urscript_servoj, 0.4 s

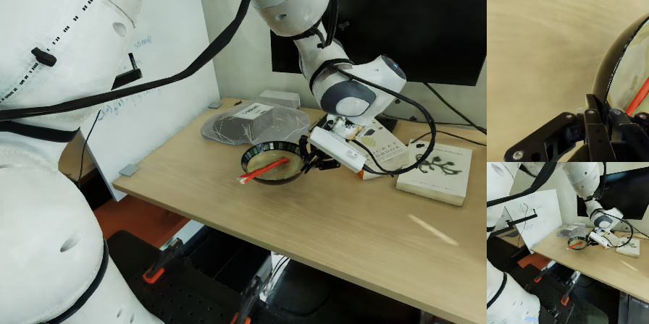R joints -10 43 -6 -102 42 125 -54, 588 -55 82, -7 52 -85, -10 85 52, 8. Camera -35 -304 602, 65 48 -58, 52 -85 -12
servoj([-0.1661, 0.7562, -0.1054, -1.7821, 0.7319, 2.1868, -0.9373])
rq_move(232)

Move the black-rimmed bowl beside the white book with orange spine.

servoj([-0.2625, 0.8906, -0.1247, -1.5458, 0.6744, 2.0599, -0.9507])
rq_move(254)
